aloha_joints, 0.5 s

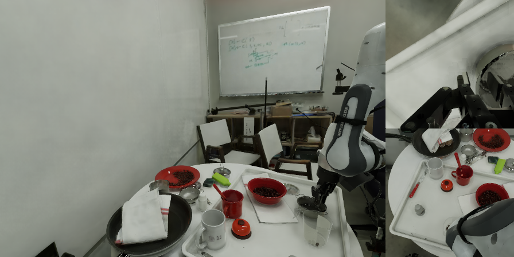R joints -35 29 4 -152 8 190 -8, 355 -231 41, 12 -8 -99, 52 85 0, 28. Camera 397 580 546, 55 -80 -25, -83 -55 -6
[-0.615, 0.510, 0.062, -2.656, 0.148, 3.312, -0.148, 0.33]

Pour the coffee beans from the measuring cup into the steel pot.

[-0.520, 0.322, -0.027, -2.664, 0.146, 3.049, -0.119, 0.44]
